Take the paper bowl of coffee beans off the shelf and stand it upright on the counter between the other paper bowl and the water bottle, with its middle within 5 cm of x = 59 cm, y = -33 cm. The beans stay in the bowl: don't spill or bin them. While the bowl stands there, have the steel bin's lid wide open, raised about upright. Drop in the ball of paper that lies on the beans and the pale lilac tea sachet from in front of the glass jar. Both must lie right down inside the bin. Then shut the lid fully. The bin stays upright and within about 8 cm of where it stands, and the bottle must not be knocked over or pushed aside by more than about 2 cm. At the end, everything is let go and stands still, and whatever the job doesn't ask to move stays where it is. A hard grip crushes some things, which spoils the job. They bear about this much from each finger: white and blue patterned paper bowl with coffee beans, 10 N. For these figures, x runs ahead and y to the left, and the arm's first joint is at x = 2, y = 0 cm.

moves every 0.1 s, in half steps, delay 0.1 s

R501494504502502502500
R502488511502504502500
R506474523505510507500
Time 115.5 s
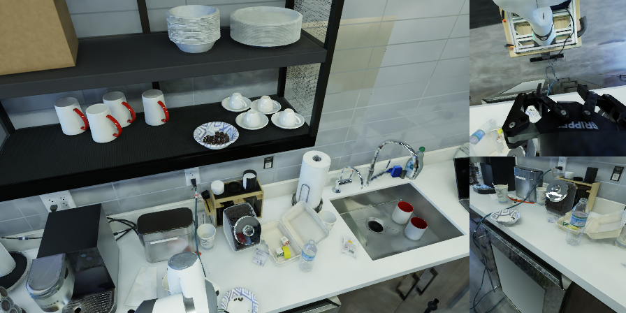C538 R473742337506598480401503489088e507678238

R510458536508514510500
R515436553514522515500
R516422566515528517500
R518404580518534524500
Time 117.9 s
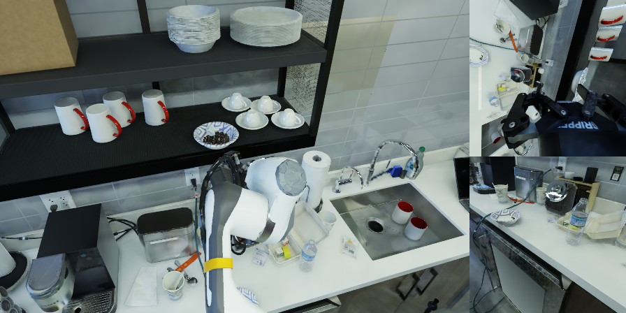C538 R496650423467563570466423554088e503672275

R504436590513518519500
R501446573511514516500
R503450562510512514500
R502458545508510510500
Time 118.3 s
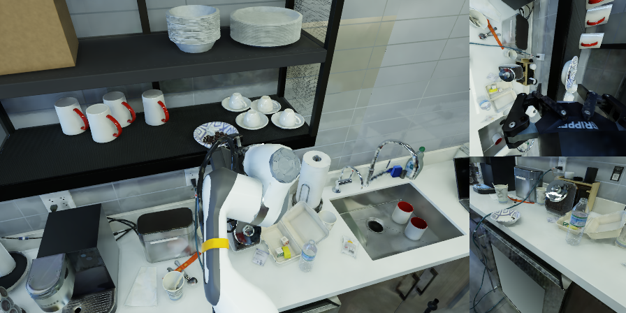C538 R496643436470557576476418552088e502673286

R502464533508508510500
R502472521507504507500
R502478513505502505500
R501482506503502505500
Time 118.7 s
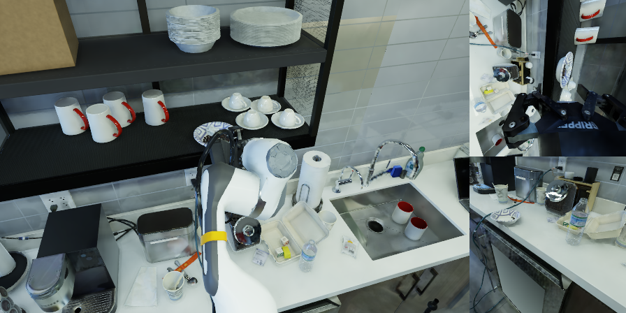C538 R496641440472555579480416551088e502674291

R501482504503502505500
R501484504
R501486504
R501488504
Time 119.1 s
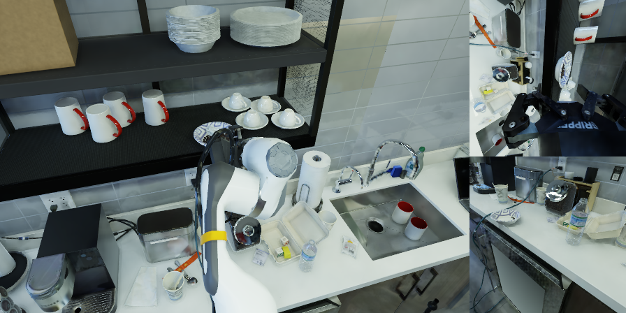C538 R497640440472554579480416551088e502674291

R499492504
R499494504
hold
hold
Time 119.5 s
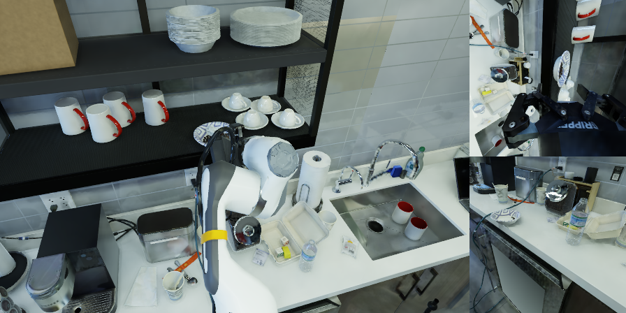C538 R497638441471553580482415550088e502674292

hold
hold
hold
R498502500500500500460
